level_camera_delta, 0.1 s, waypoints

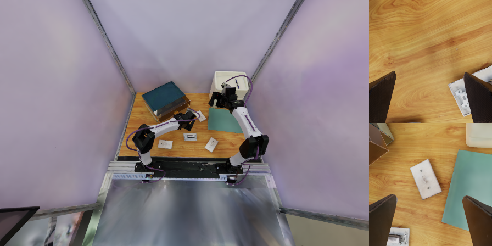R 230 702 585, -27 60 76, 95 28 12, 85. L -11 851 483, 6 79 61, 90 22 -37, 85. Camera 954, 0 86 50, 100 0 0

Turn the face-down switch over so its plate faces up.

R500500500 L533500473487547504501
